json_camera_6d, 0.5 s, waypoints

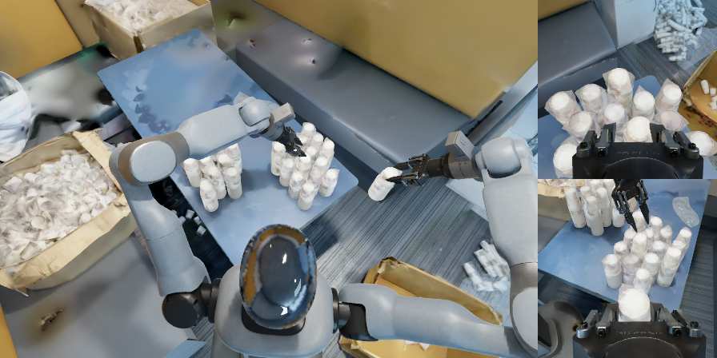R 363 -13 951, -54 12 83, 48 -77 42, 40. L 121 -104 1135, 56 26 79, 23 86 -45, 47. Camera 1170, 1 -47 -88
{"right": {"position": [0.363, -0.013, 0.951], "rotation": [-0.692, -0.624, -0.363, 0.477, -0.773, 0.418], "gripper": 0.040}, "left": {"position": [0.121, -0.104, 1.135], "rotation": [0.796, -0.433, -0.422, 0.231, 0.863, -0.450], "gripper": 0.047}}

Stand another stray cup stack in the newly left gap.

{"right": {"position": [0.363, -0.014, 0.951], "rotation": [-0.700, -0.616, -0.361, 0.468, -0.778, 0.419], "gripper": 0.024}, "left": {"position": [0.120, -0.093, 1.131], "rotation": [0.808, -0.414, -0.419, 0.209, 0.867, -0.453], "gripper": 0.047}}
